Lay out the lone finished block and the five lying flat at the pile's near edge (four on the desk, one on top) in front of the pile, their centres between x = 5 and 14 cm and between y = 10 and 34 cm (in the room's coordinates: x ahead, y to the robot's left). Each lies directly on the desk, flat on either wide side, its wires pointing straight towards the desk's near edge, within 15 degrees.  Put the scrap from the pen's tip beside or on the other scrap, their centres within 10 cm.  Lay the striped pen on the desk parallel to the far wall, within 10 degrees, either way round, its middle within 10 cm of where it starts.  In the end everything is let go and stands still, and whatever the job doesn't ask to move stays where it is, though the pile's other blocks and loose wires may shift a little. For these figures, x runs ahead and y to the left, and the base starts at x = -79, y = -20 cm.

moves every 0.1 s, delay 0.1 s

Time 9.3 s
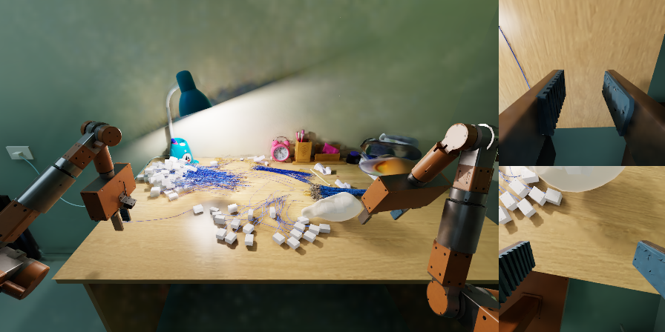C528 R586609376492593537598501519088e596613322 L404625388500600500495500400033e380592326 E500528

B517492505
B517492505
B517492506
B517493506
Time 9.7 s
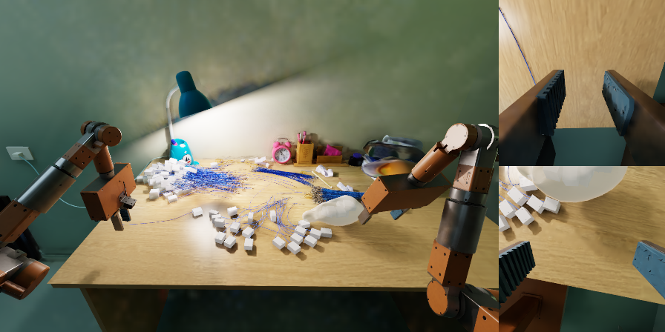C528 R586608376492593537598501519088e596612321 L404624388500600500494500400033e380591326 E500528

B518493506
B518493505
B518492505
B517492505
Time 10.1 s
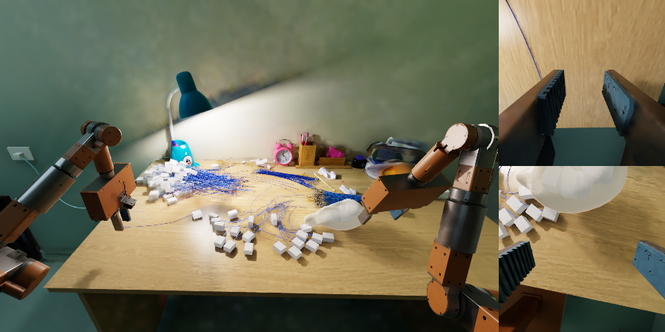C529 R585610376492593537598501519088e595614322 L403626389500600500494500400033e379593327 E500528

B517492506
B517492506
B517492505
B517492505
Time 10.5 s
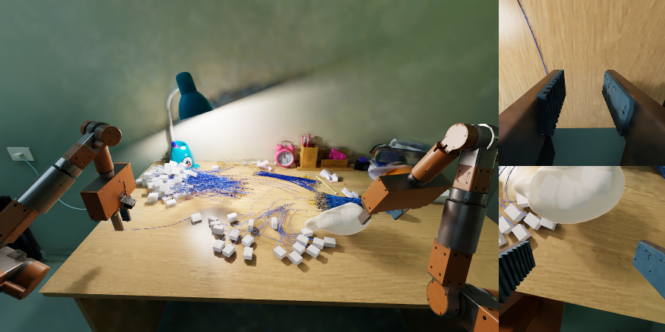C528 R588609376491593537598501521088e600613322 L406625384500600500497500400033e384592321 E500528

B517492505
B517493506
B517493506
B517493506
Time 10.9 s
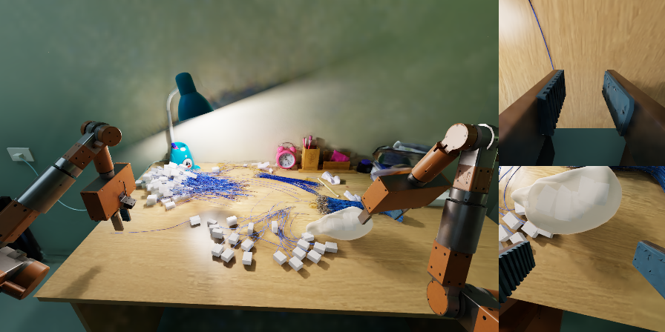C527 R587604378492593537598501520088e598608324 L405620389500600500495500400033e382587326 E500528

B517492506
B517492505
B518492505
B518492505
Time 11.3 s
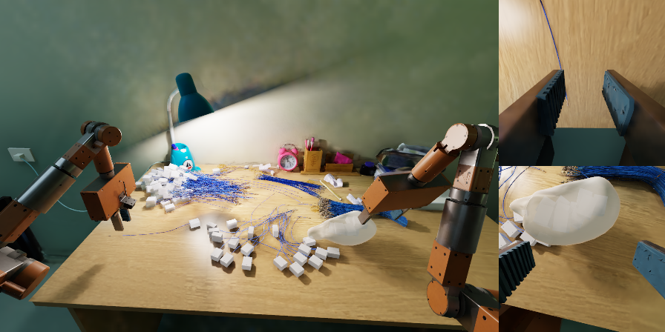C528 R588608377492593537598501520088e599612322 L406625387500600500495500400033e383591325 E500528

B518492506
B517492506
B517492505
B517493506
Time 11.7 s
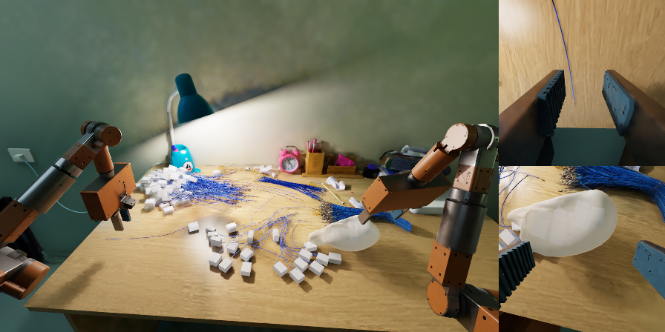C528 R585602375493593537599501517088e594606320 L403618391500600500492500400033e378585329 E500528

B517493505
B517493505
B517492506
B517492506
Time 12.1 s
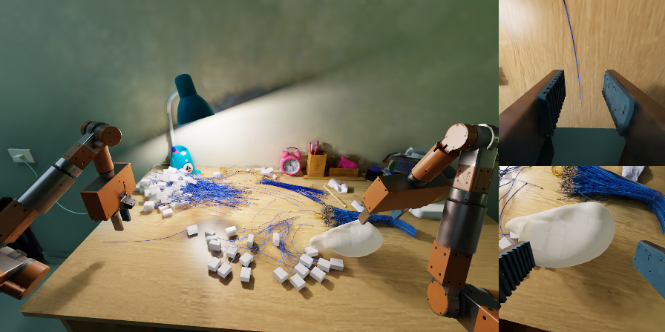C528 R586607376492593537598501519088e597611321 L404623388500600500494500400033e381590326 E500528

B517492506
B517492505
B517492505
B517492505
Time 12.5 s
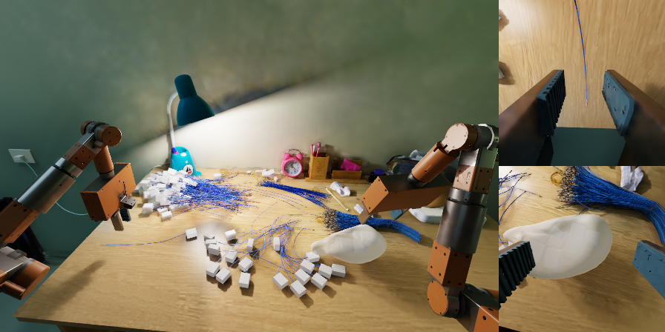C528 R589605378492593537598501519088e599609323 L407621390500600500494500400033e383587328 E500528

B517493505
B517493506
B517493506
B517492506
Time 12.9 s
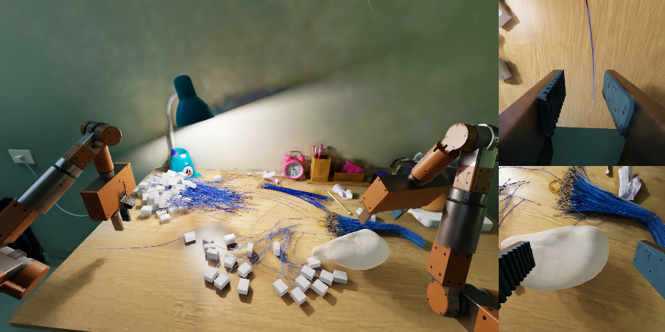C528 R587609377492593537598501519088e597612323 L405625390500600500494500400033e381591328 E500528

B517492506
B518492505
B518492505
B518492505
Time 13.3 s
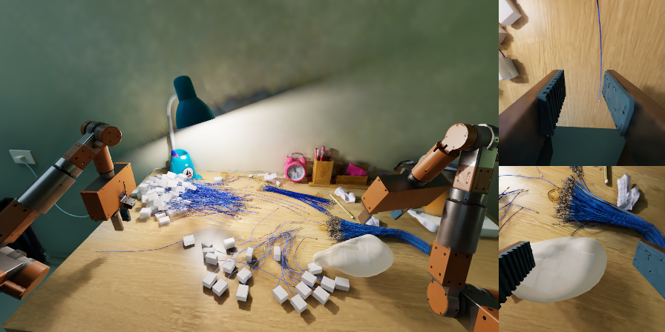C528 R587610377493593537598501518088e597614322 L405627390500600500494500400033e381593328 E500528

B517492506
B517492506
B517493506
B517493506
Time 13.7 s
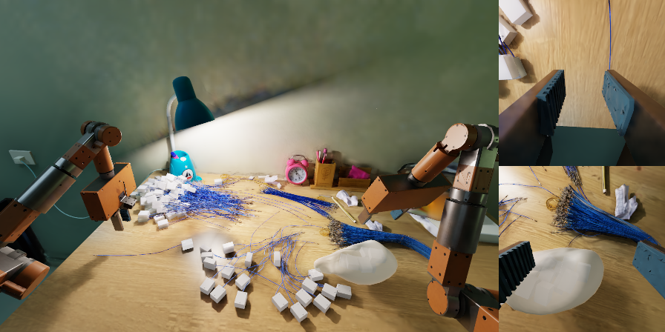C528 R587608376492593537598501519088e598612322 L405625388500600500495500400033e382591326 E500528

B517493505
B517492505
B517492505
B517492506
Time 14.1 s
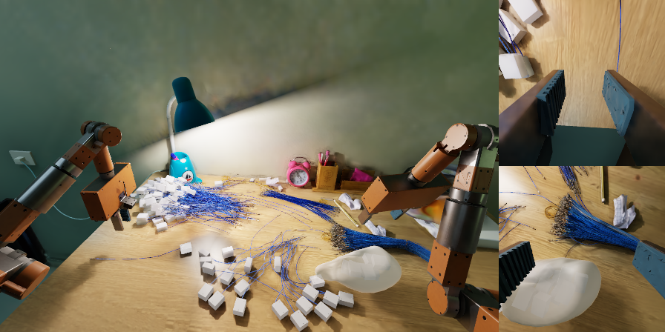C528 R589606378492593537598501519088e599610324 L407623391500600500494500400033e383589329 E500528

B517492506
B517492506
B517492506
B517492505
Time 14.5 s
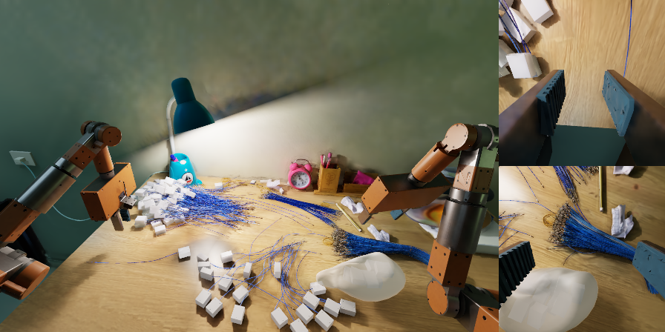C528 R588608373492593537598501519088e599612318 L406625385500600500495500400033e383591323 E500528

B517492505
B517492505
B517493505
B517493506
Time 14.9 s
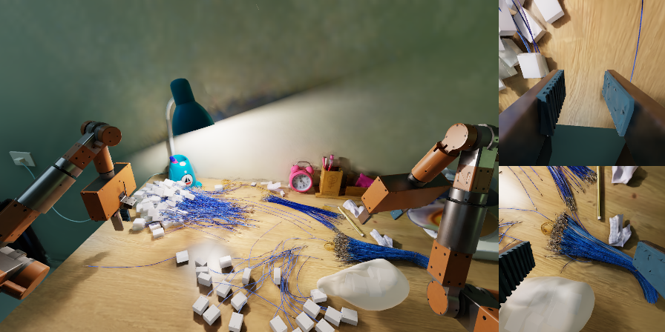C529 R588607375492593537598501519088e599611320 L407623387500600500495500400033e383590325 E500528

B517493506
B517492506
B517492506
B517492505
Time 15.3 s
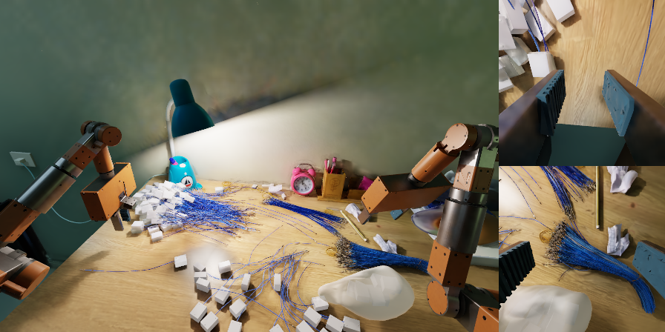C528 R587606375492593537598501519088e597610320 L405623387500600500494500400033e381589325 E500528

B517492505
B517492505
B517492506
B517492506
